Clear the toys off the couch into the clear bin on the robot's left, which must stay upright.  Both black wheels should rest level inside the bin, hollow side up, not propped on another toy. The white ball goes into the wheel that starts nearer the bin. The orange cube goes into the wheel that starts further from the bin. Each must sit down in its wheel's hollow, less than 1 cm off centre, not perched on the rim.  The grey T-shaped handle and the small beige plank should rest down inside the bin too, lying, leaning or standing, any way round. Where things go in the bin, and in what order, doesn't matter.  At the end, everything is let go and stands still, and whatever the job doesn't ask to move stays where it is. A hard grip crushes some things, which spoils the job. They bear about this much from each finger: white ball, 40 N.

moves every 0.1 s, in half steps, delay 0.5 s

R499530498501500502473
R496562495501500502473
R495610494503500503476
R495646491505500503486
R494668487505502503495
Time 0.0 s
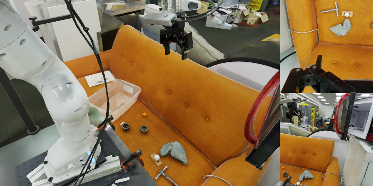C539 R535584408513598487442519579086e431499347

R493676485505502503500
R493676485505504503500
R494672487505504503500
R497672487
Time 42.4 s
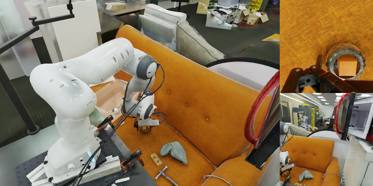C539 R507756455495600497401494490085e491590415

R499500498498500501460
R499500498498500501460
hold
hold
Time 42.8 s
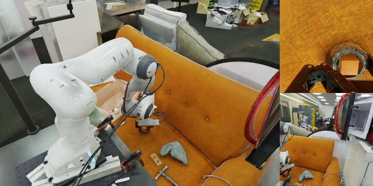C539 R507755455495600497401495490062e491590415

hold
hold
R501468502
R503438503
R492388509501502502490
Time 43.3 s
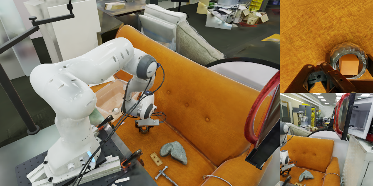C539 R507755455495600497401494490062e492589415

R482350516500504500490
R451334526500506500490
R422330532497508500490
R390352541497510500490
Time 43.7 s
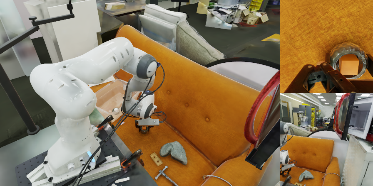C539 R507753455495600497401494490062e491585415

R369376550496510498490
R355406556496510498490
R352430561496510498490
R354448567497510497490
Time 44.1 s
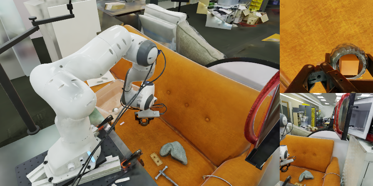C539 R502731462494600499401494491062e487567417

R358458571499510496490
R361462575499512496490
R362466579499512496490
R363478586499512496490
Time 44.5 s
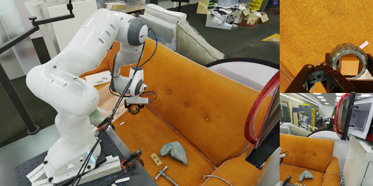C539 R483717470494600497400493494062e476554420

R363492592500512497490
R371534589502512496490
R380572587502512496490
R409628581502512496490
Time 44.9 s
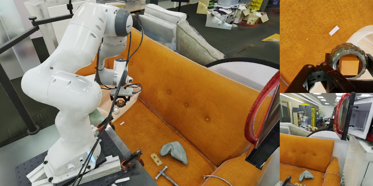C539 R459711480494600496400494496062e461550425

R437670577502510496490
R472694563502510496490
R495704549502510496490
R507680539505508496490
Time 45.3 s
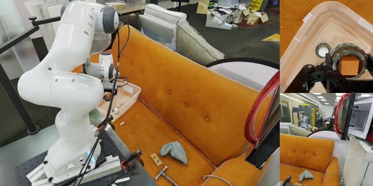C539 R434710492494600496400494500062e447555429

R512650535505506496490
R509612535505504496490
R506584534505504496490
R505558525505502496490
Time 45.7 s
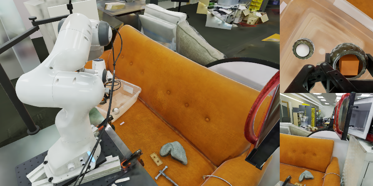C539 R427730496494600494400495502062e441571433

R505542512505502496490
R505530506505502496490
R505522506505502496490
R506518510505502496490
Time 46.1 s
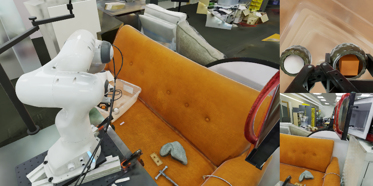C539 R427748498494600495400494504062e441589433

R506518510505502496490
R506518510505502496490
R506518510505502496490
R506518510505502496490
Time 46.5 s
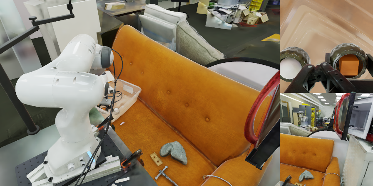C539 R427750497494600494400494504062e440593433

R503514510
R501510507
R500504506
hold
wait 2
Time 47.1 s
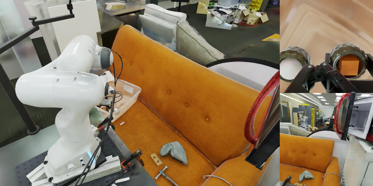C539 R428752498496600495400496505062e440595432

hold
hold
hold
R500500497500498500514
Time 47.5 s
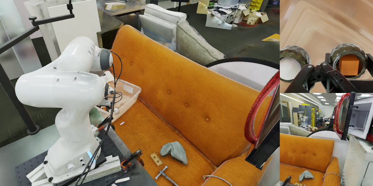C539 R428752499496600497400496505062e439596432

R500500497500498500512
R500498497500498500512
R500498497500498500506
hold
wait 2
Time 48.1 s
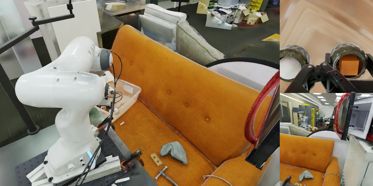C539 R428752499496600497400496505068e439596432

hold
hold
hold
hold
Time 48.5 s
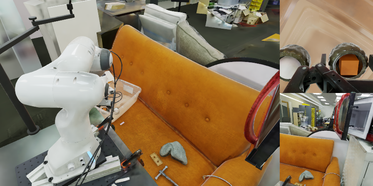C539 R428752499496600497400496505074e439596432

R502464499
R500432500
R502382499
R502340496
R519316476496504501468
R536308456494508500468
R571338420491528502471
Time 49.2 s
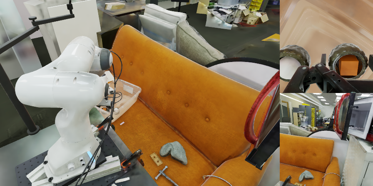C539 R428751499496600498400496504074e439592433

R599370394491546502480
R623416376491560505490
R632450371494566505500
R634478374494568505500
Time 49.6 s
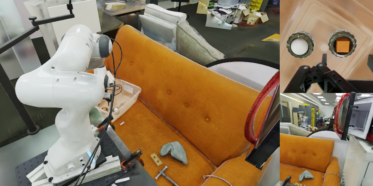C539 R431727501497600499400497506057e443572433

R631494382495570504500
R626502389495570504500
R624506393498570504500
R621506396498568504500
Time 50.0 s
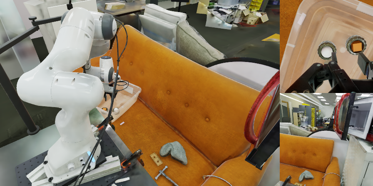C539 R448715488495600497404496529042e451556429

R620506394498568504500
R613506392497570505500
R609508393497570505500
R602510391500570506500
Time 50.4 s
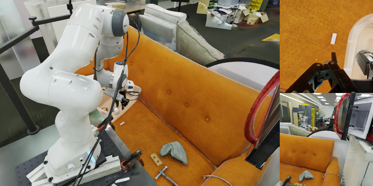C539 R470717470493600496420496560042e465551424

R598512390500570506500
R593516384500570506500
R591520379500570506500
R587524378498570504500
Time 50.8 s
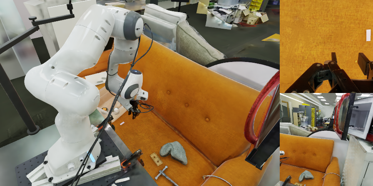C539 R493719448491600497448498585042e481551416

R583528376500570503500
R576530374500570503500e586528395
R572530372500570503500
R570532369501570504500
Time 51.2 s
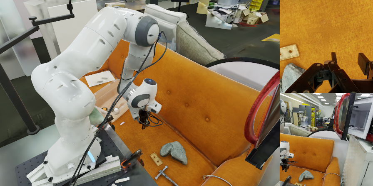C539 R507720430489599498476499597042e494551406

R571532368501570504500
R571536368501570504500
R575540370500570503500
R574552381500566503500
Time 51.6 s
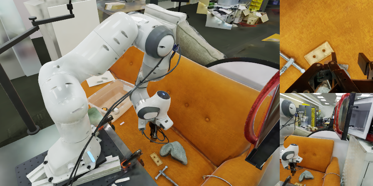C539 R520723408488599500510501599042e507553391

R571564389500564503500
R551576427500546503500
R531582463501528504500
R515566495501514504500
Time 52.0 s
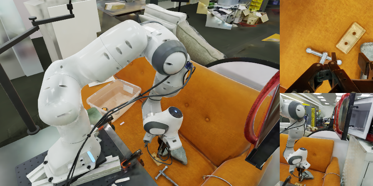C539 R530726383488599503543502590042e515557372

R509548513501508504500
R509530516501506504500
R512518514503506503500
R510514512503506503500
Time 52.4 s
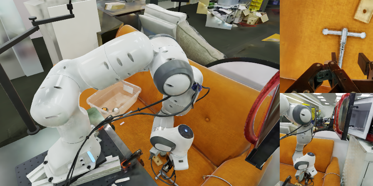C539 R538732367490599505563502577042e520562360

R509512511503506503500
R505512512
R503510510
R500508506
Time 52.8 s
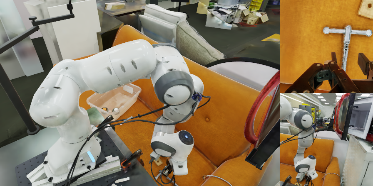C539 R538737367489599506564503576042e521567358

R500504503
hold
hold
hold
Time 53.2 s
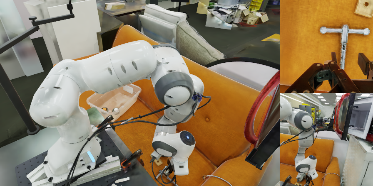C539 R540738368488599507567503574042e521568359

R499496498
R499496498
R499496498
R499496498
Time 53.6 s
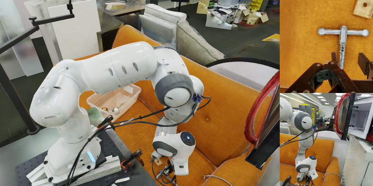C539 R540739369488599507567503574042e521569359

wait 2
R498520501
R498542504498504501500
R497562505
R495578507
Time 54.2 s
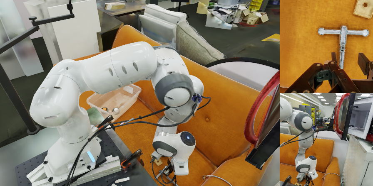C539 R539739368488599507566503575042e521570359

R497576505
R498568504
R501552502
R503538500497504497500
R504524499496504495500
R507516499496504495500
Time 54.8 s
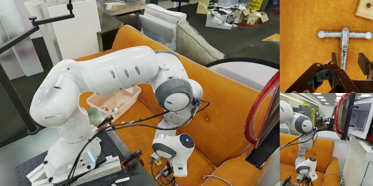C539 R538747369486599507567504574042e521576359

R507512499496502495500
R507510499496502495500
R506510498496502495500
R505510496496502495500
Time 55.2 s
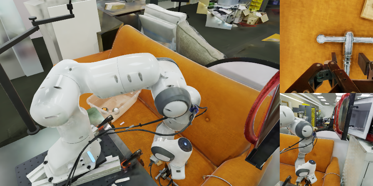C539 R537751370486599507567504574042e522581360

R503508495
R502506496
R502504496
hold
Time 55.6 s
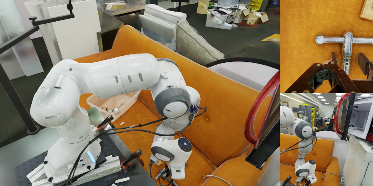C539 R537752370486599507567504574042e521582360

hold
hold
hold
hold
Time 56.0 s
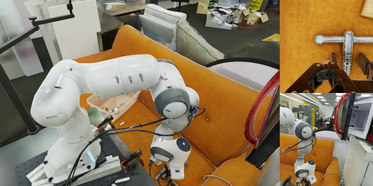C539 R537753370488599506568504573042e521583361

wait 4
R498498501501500502460
R498498501501500502460
R498498501501500502461
R498498501501500502470
R498498501501500502479
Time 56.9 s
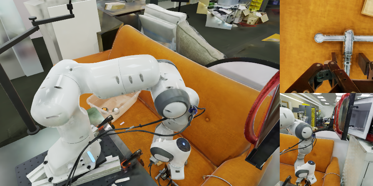C539 R538753369488599506568504573041e521583361

R498498501501500502485
R498498501501500502485
R498498501501502502485
hold
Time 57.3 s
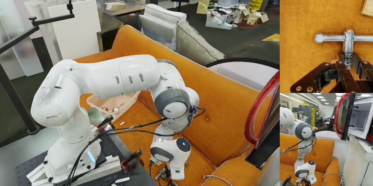C539 R538753369488599506568504573015e521583361

hold
R497498503
R498498504
R501464502
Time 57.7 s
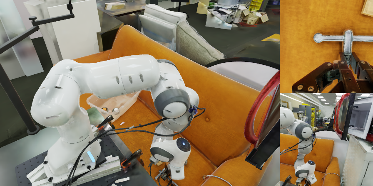C539 R538753369488599506568504573015e521583361

R506432500
R505382515502486499490
R501342528502474499490
R481334567502460499490
R461340596502452499490
R441372627500446497490
R429404645499444496490
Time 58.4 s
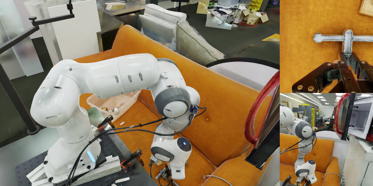C539 R539748370489599506568503573015e521577361

R425438652499444496490
R429460653498444494490
R436474653499446493490
R442480650499448493490
